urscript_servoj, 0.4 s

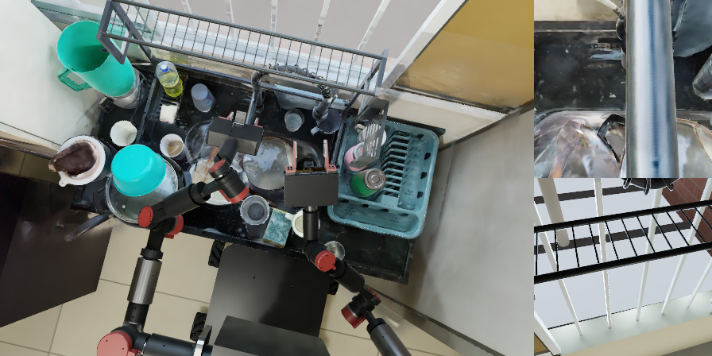R joints -61 113 -145 89 99 44 -112, 586 27 428, 86 24 45, -26 96 -2, 70. L joints 4 89 -35 -64 -37 93 -46, 655 227 270, 63 -1 -77, -1 -100 0, 70. Camera 365 88 1422, 12 3 -99, 22 -97 0
servoj([-1.0616, 1.9741, -2.5387, 1.5570, 1.7317, 0.7613, -1.9612]) # right
rq_move(0) # right
servoj([0.0745, 1.5485, -0.6161, -1.1188, -0.6491, 1.6303, -0.8055]) # left
rq_move(0) # left

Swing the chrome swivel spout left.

servoj([0.1294, 1.5156, -0.6114, -1.1632, -0.6235, 1.6023, -0.8083]) # left
